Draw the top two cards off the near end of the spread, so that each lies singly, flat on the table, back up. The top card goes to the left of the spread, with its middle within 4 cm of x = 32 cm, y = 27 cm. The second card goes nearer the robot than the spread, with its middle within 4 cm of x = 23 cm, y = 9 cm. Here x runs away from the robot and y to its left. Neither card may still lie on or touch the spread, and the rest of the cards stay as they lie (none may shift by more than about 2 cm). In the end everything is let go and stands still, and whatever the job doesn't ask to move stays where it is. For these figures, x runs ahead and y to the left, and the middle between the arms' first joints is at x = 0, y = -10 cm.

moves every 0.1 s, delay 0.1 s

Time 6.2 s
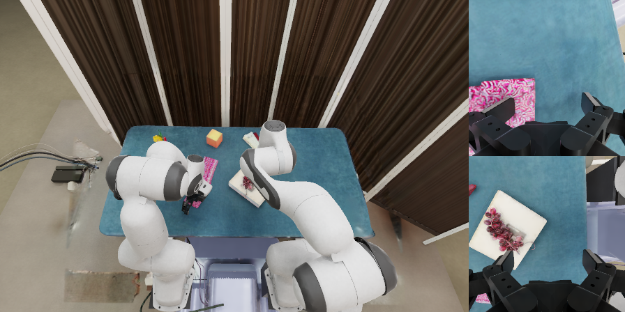C556 R535744385500600493492493401085e564650276 L452812376487594470460467414085e446653335

R450515507495505503500 L468497479
R450516507495505503500 L466496483
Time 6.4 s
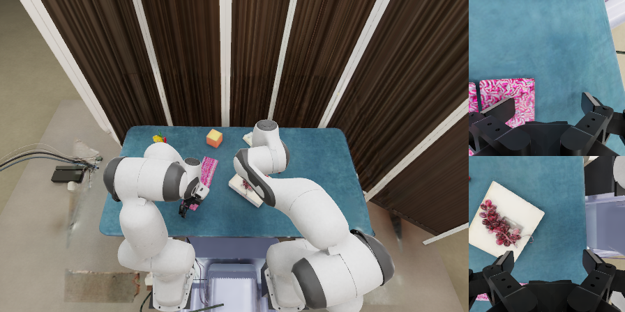C556 R529745385500600491490491401085e563649280 L448812372486594470461467414085e445652334

R450518507495505503500 L465497486
R450519506494505503500 L464499488
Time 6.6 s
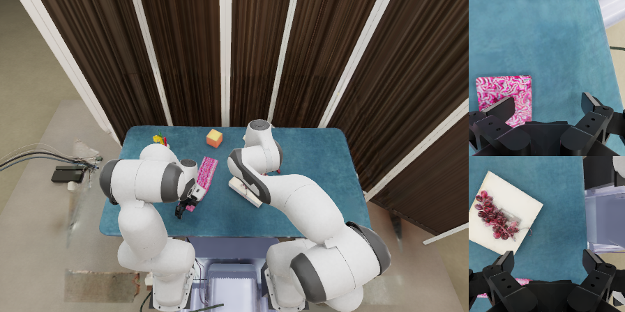C556 R523746385499600490488490401085e563648283 L444811371486594470462467414085e444652332

R451520507494506503500 L464502490
R451521507494506503500 L465505491
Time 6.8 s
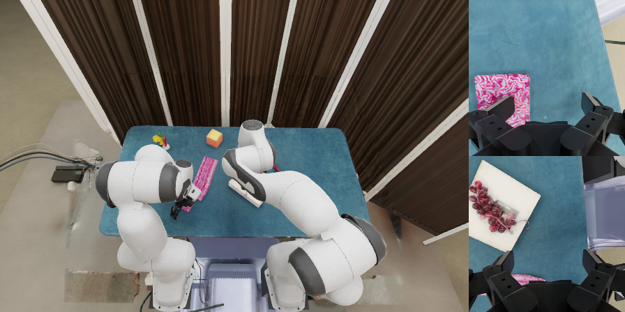C556 R516748385499599489486489402085e561647287 L439811370486594470462467414085e442651331

R451523507495506503500 L465506492
R451524506495505503500 L466506492
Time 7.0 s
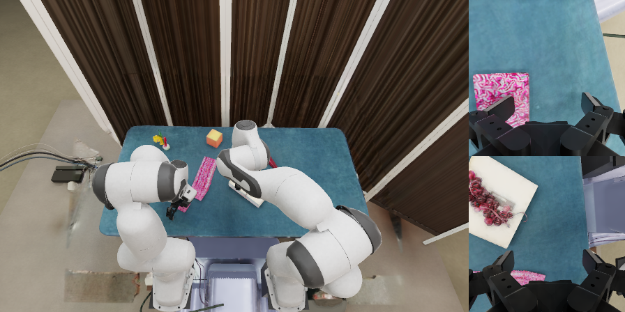C556 R510751386498599487484487402085e560647292 L434811369486594470462467414085e440651330

R451526505494505503500 L466506493
R452527504494505503500 L466507494
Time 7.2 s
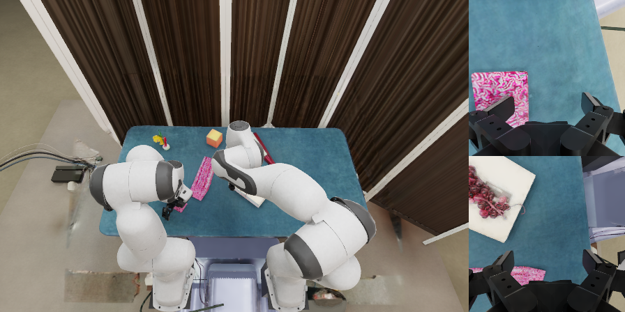C556 R505754386498599486482486403085e559646297 L429811369486595471462467414085e439651330

R453528505494506503500 L466507494
R453529505494506503500 L465507494
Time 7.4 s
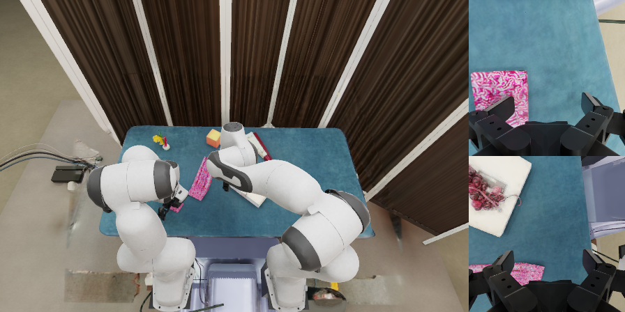C556 R499757386497599485480484403085e558646302 L424811369486595471462468413085e437651330

R454530505494506503500 L465507495
R454531505494506503500 L464508496
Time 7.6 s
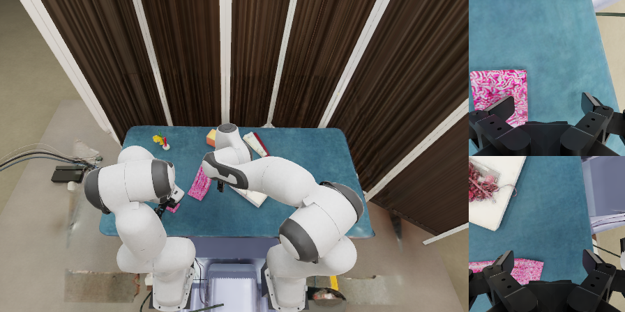C556 R493760387496598483478483404085e556646307 L419811368486595471462468413085e436651330

R456533505495506503500 L464508498
R457534505495505502500 L463509499
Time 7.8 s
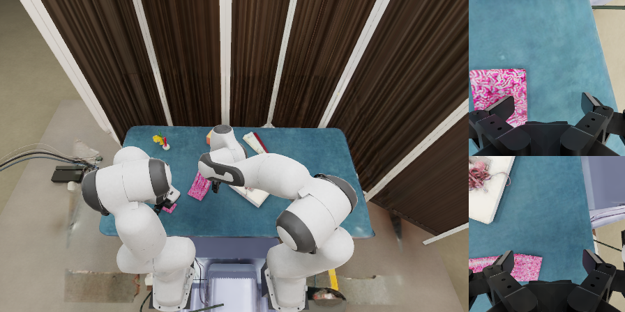C556 R487764387495598481476481405085e554647313 L415811368487595471462468413085e434651330

R459535505495505502500 L464509499
R460536505495505501500 L464510499
